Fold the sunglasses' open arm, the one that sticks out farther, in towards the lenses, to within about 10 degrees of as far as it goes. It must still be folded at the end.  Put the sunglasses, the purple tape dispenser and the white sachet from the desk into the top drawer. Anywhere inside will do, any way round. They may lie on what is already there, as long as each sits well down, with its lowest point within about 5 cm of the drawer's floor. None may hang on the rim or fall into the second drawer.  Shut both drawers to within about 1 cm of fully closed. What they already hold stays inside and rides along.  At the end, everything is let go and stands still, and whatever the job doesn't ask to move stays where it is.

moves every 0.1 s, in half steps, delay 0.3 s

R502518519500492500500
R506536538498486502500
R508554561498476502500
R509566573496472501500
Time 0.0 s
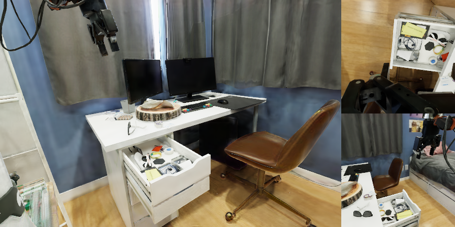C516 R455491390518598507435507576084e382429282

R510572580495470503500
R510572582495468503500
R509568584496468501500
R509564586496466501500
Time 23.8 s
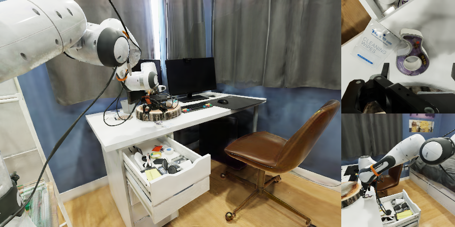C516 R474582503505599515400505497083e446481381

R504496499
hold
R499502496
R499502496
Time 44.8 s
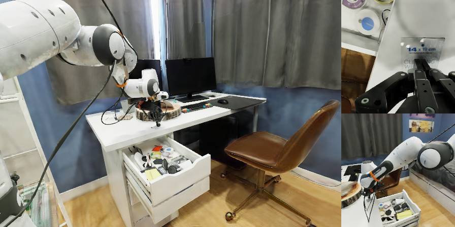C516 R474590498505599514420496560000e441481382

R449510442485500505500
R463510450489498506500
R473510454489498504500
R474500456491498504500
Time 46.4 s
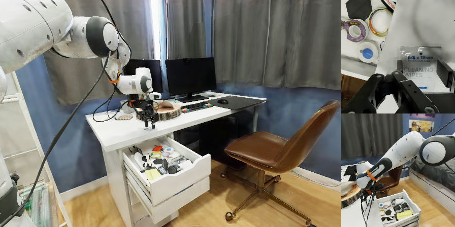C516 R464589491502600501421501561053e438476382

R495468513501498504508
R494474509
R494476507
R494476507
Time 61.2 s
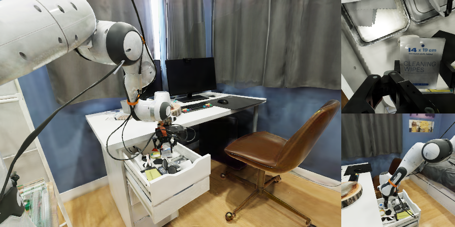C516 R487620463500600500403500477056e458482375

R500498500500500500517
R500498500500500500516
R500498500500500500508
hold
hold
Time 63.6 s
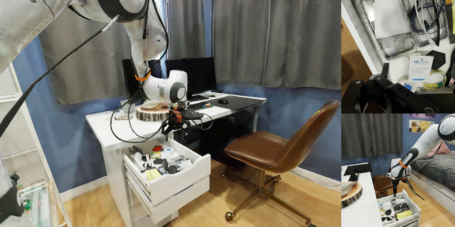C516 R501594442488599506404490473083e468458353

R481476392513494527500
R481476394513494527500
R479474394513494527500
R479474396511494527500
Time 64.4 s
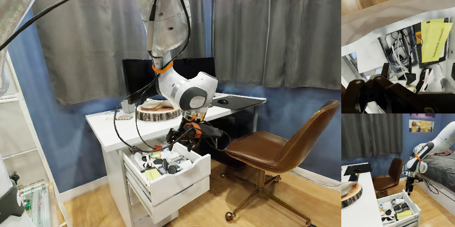C516 R504592414465592515411472466083e478453330

R481492406516492532500
R480500416516492532500
R479528443518494532500
R479552465518496530500
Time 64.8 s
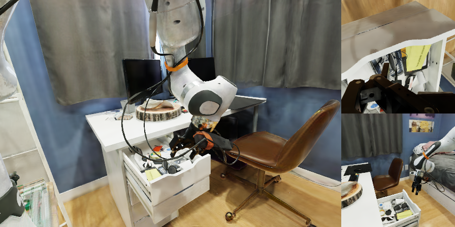C516 R505591397453586518416463461083e481452320

R481568482517496528500
R484582499515496526500
R487588512514496523500
R490592518512496521500
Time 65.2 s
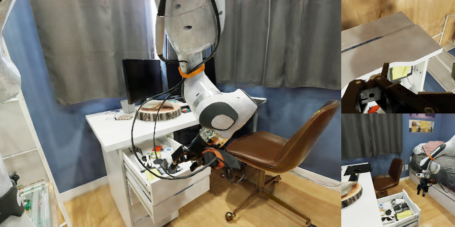C516 R504596385442579521422455456083e485457312

R494594521510496520500
R493596523508494520500
R494598521509494518500
R492592527509494516500
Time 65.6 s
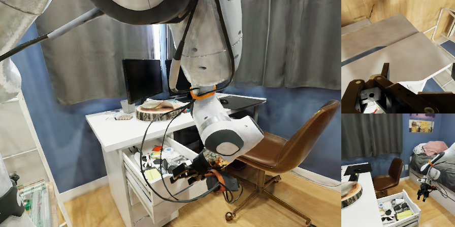C516 R502609385435572525427451452083e491471311

R490580529507494514500
R490566529505496513500
R493546523504496511500
R494532521505496507500
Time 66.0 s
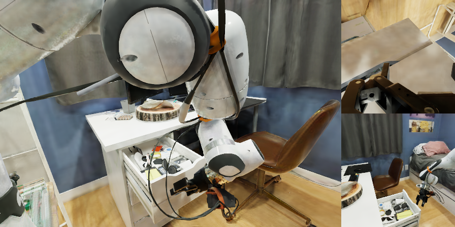C516 R500624387430566526432447449083e495486313

R494522521503496505500
R492514519
R490512516
R489510516
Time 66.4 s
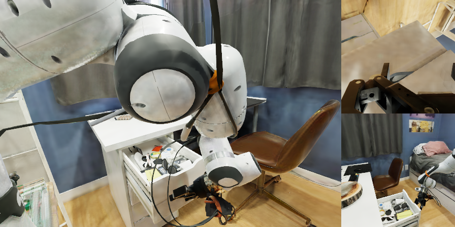C516 R498632390427563527434446448083e496496316

R489510514
R489512514
R491512513
R494508511
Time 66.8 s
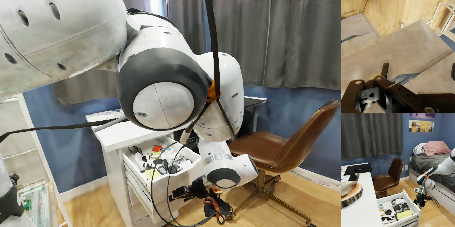C516 R497634393427563526434446447083e496499318

R496504507
R499502506
R499500504
hold
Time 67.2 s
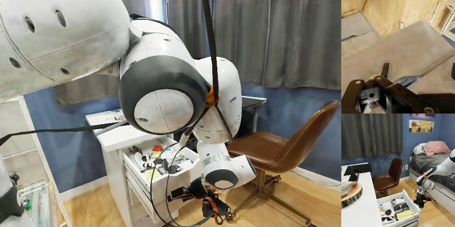C516 R496636394426562526435446447083e496501319

R496498501
R496496499
R498496500
hold
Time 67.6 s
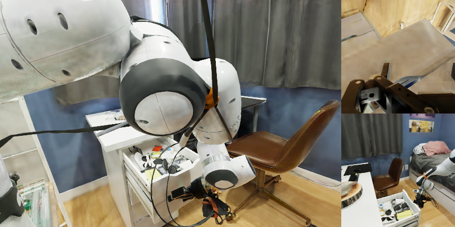C516 R496636394426562526435446447083e496501319

hold
hold
hold
R489500512
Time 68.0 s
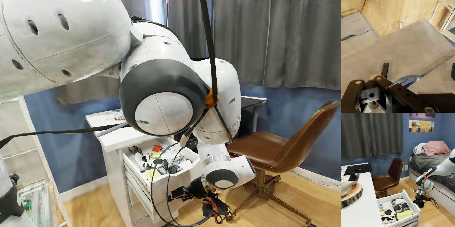C516 R496636394426562526436445447083e496501320

R481500525
R474500538
R470500547
R460498565
R453498580500508500500
R456498575500508500500
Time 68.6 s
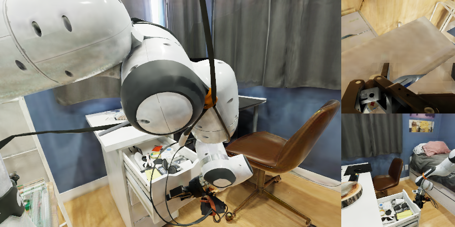C516 R493636396425562524437445445083e496502321

R444496593502508500500
R433496609502510500500
R433496607504510503500
R427496616504512503500
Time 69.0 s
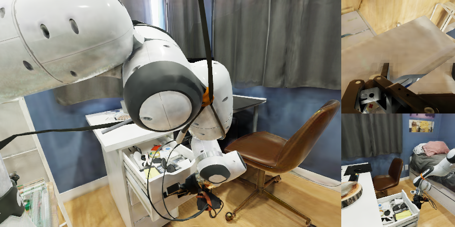C516 R491636400425562522438445445084e495502325

R422496621504512503500
R430496610504512503500
R428496612504512503500
R428496614504512503500
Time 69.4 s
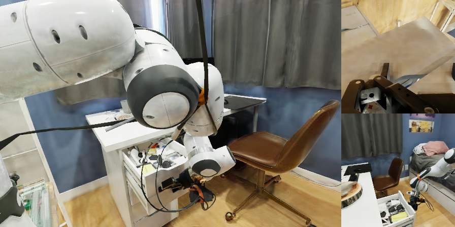C516 R484636409425563522438445444084e494503330

R434496603502512502500e480514549
R431496606501512504500e477516554
R428496610501510504500
R436496601501510504500
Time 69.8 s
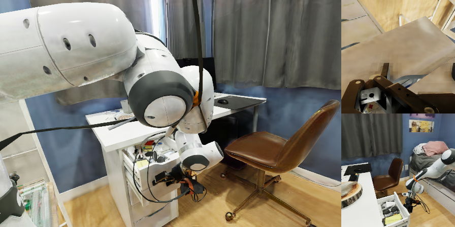C516 R477636420426563522437446444084e492504335

R431496606502510502500
R428496610501510504500
R434496603501510504500
R431496606503510505500
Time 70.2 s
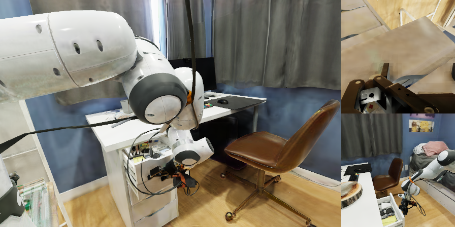C516 R470636430426563522437446444084e489505342

R428496612503512505500
R434498603503512505500e462524554
R431498608503512505500e455526558
R428498610501510504500
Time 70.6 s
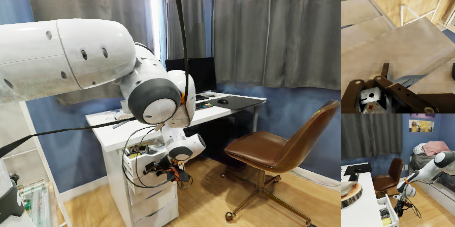C516 R463636440426563522437446444084e485507349

R437498597502510502500
R441498590500510502500
R446498583502510502500
R458498565501510504500
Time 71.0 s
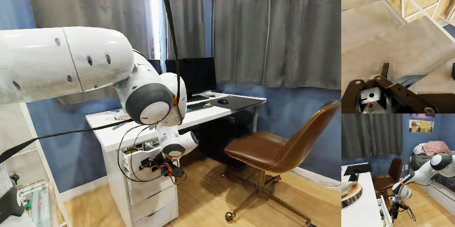C516 R456636450425563523437446444084e480509355

R461498561501510504500
R464498558501512504500e469516530
R466498554501512504500e467514530
R470498549501510504500
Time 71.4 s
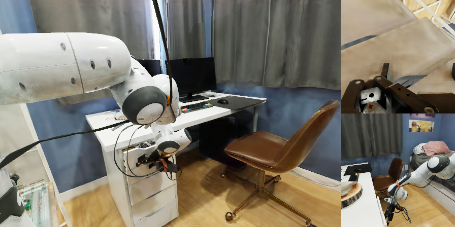C516 R451636458426563522437446444084e476511360

R472500545502508502500
R475500542502506502500
R475500540502506502500
R475500540502506502500
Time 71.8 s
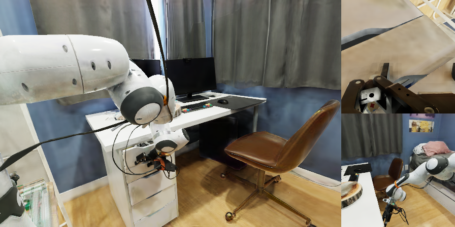C516 R448636462426563524436445445084e473512363

R473500541500506502500e470510527
R476498538499508504500e470506527
R479498534500506502500
R482498529
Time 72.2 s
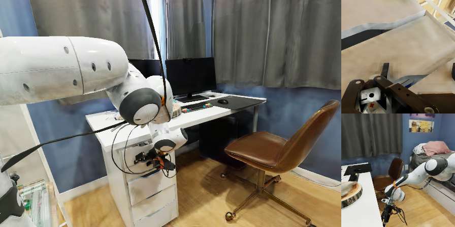C516 R447636464426563524436446445084e471513365

R483494525
R483492525
R481492525504504503500
R481492525504504503500
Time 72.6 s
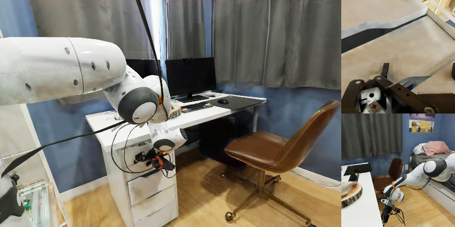C516 R446637466426563524436445446084e469514366

R481492525504504503500
R481492525504504503500
R481492525504504503500
R481492525504504503500
R481492525504504503500
R481492525504504503500
R481492525504504503500
R495490505504504503500
R509490487504504503500
R524484462
R541478439
R546474428
R552446417
R552422409
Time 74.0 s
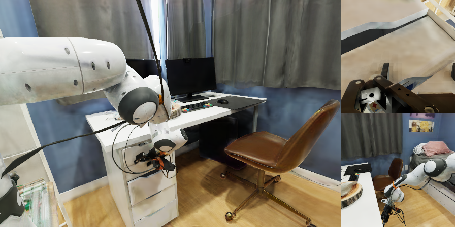C516 R448637464426562525436445446084e470513365

R548396408
R544378405
R524402423
R503432444
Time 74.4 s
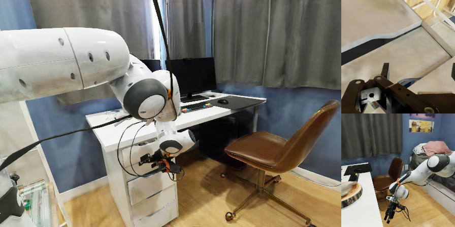C516 R456633456426561527436445446084e477507360

R488460461
R479480473
R482488480
R489490483
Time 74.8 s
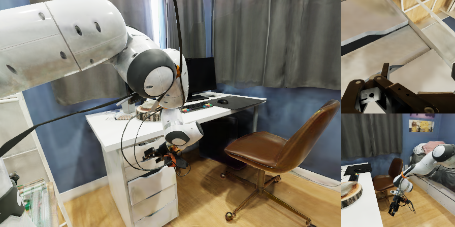C516 R463621448426562527436445446084e482494353

R497490487
R500492488
R502496492
R501500496
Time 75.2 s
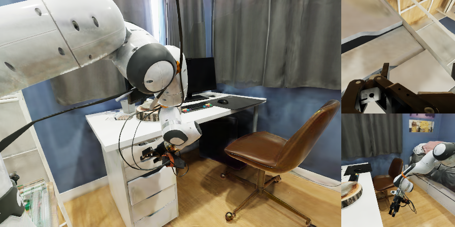C516 R461620446425561526436445446084e482492353

hold
R498504502
R499504504
R499502504
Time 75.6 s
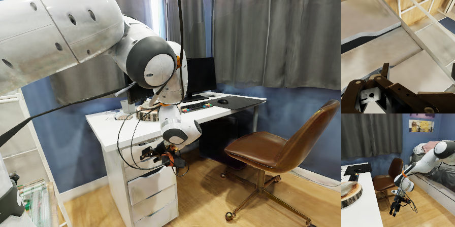C516 R461619445426562526436445447084e483489352

R501502504
R501502504
R501502504
R501502504
R501502504
R501502504
R501502504
R501502504
R501502504
R501502504
R499502504
R499502504
hold
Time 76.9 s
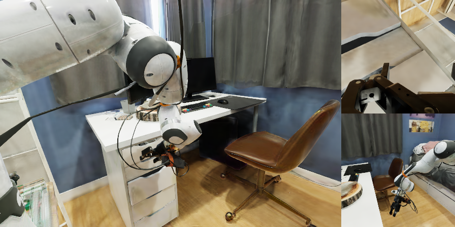C516 R461619445426562526435445447084e483489352

hold
hold
hold
hold
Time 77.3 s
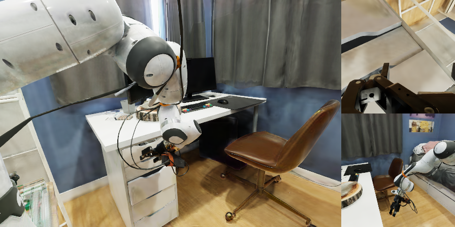C516 R461619445426562526435445447084e482490352

done
